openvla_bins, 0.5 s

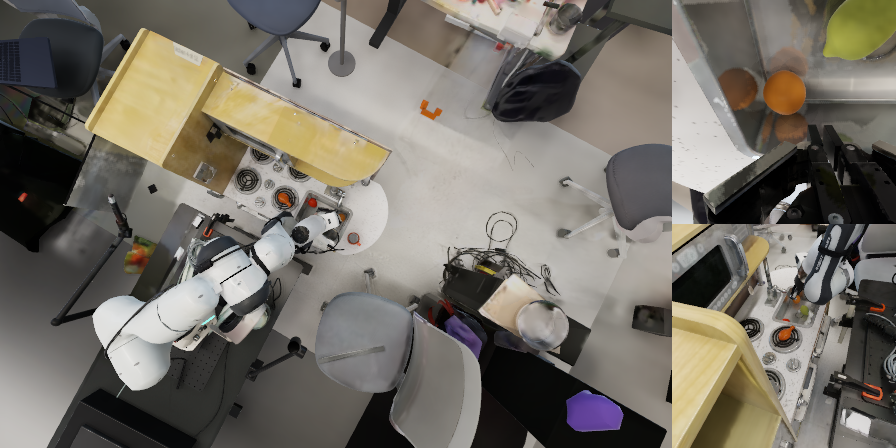R -5 -54 1279, 36 -26 90, -83 -53 18, 10. Camera 1275, 0 -8 -100

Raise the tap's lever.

135 115 127 132 133 128 30
